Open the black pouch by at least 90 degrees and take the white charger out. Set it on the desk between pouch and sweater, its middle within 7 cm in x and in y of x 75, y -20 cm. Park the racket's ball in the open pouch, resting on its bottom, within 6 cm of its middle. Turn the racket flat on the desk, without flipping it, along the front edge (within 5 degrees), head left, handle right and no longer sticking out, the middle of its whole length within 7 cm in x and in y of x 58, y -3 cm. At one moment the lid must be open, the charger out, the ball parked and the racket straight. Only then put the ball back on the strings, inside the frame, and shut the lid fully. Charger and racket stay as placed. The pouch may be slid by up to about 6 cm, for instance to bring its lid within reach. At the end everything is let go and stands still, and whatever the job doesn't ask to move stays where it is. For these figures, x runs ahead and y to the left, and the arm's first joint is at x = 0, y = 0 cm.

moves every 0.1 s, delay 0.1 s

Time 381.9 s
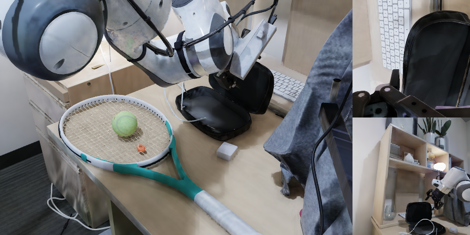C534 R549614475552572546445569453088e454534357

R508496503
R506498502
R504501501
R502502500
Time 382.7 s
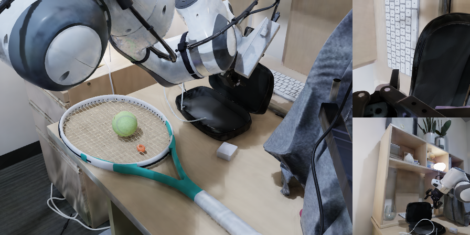C534 R551614477553570548448571453088e455537357

hold
hold
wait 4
R506508503
R513517508
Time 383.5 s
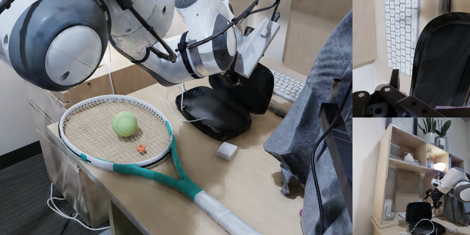C534 R551614477552571547447571453088e455538357

R515524511
R516530512
R505526504
R495519496
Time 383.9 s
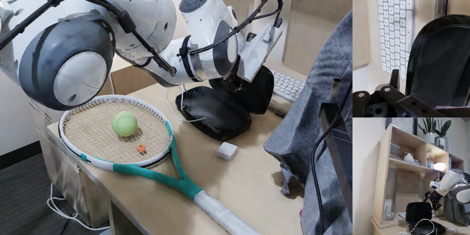C534 R553621478551573546446569451088e455544359

R482505488502500498490
R472497480501501499490
R462495472499501500472
R456494465498501501480
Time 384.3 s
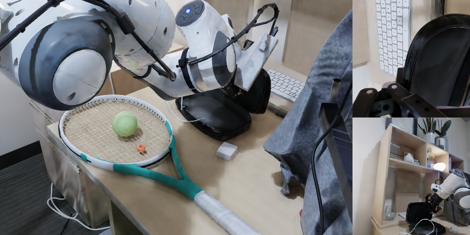C534 R549622477553570548449572453076e453541359

R454497460499501502473
R454502457499502502482
R458513460499502503491
R461522465500502503500
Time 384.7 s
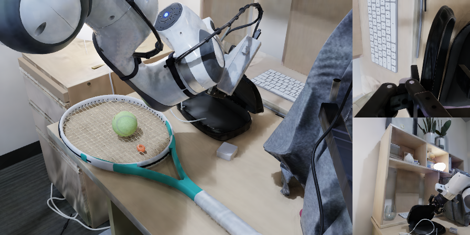C534 R539623470553570547449571452048e447530362

R467528471500501503500
R472531475
R476526478
R479521481
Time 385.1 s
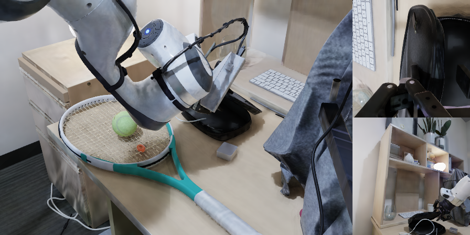C534 R531632464553571546448570450048e439527367

R480513482502501502500
R479508483503501501500
R477500482503501501500
R475495480503501502500
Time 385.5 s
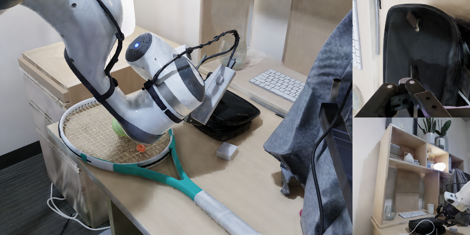C534 R526635460553571546449570450048e432528371

R472483476502502502500
R470472471502502503500
R476454474497502509525
R481457477494503513525
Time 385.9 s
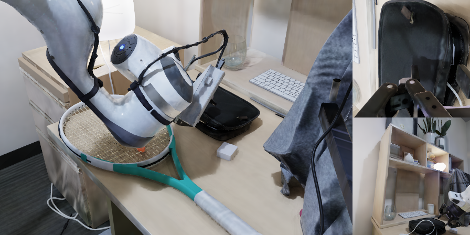C534 R520633457553571546450570450050e427524372

R488446483493502513522e551425419
R497437489493501513528e554435414
R500433492492498511519e543448422
R496450492493497508511e526465444
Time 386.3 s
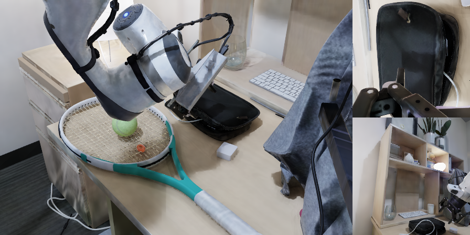C534 R519621454545580538439560448085e437510357

R491472493495497506500
R489492493497498504500
R488505493498499503500
R491507493
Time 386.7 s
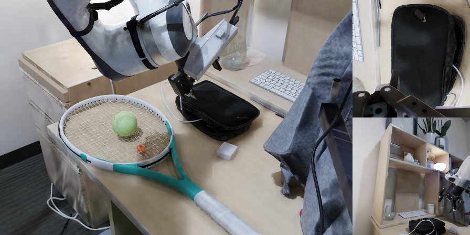C534 R519613454542583537438555444088e442504347

R494504494
R496502494
R498500495
R498499496
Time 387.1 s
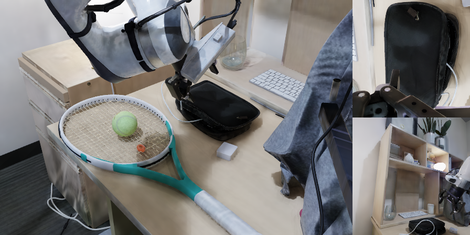C534 R517615453540584536437554444088e442503346

R499497497
R499497498
R499496499
R499497500
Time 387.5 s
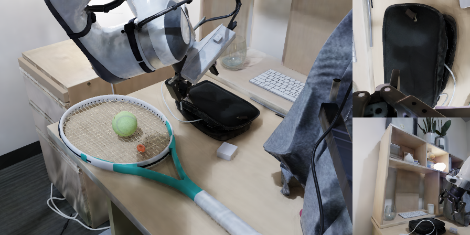C534 R517614452540584536437554444088e442503346

hold
hold
hold
hold
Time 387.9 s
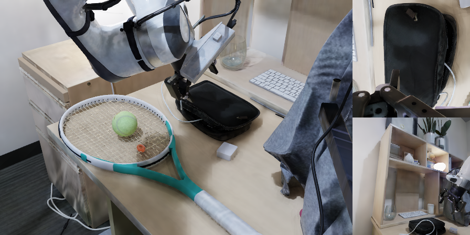C534 R517614452540584536437554444088e442503346

hold
hold
hold
hold
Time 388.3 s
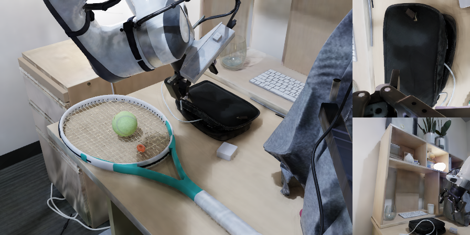C534 R517614452540584536437554444088e442503346

hold
hold
hold
hold
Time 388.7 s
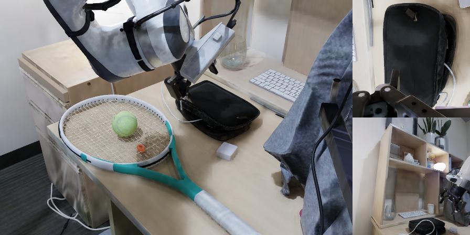C534 R517614452540584536437554444088e442503346

hold
hold
hold
hold
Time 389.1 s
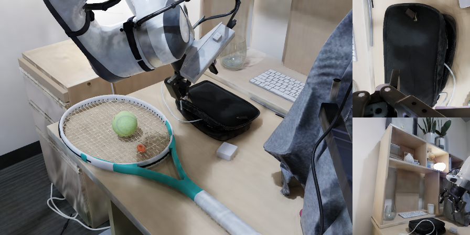C534 R517614452540584536437554444088e442503346

done
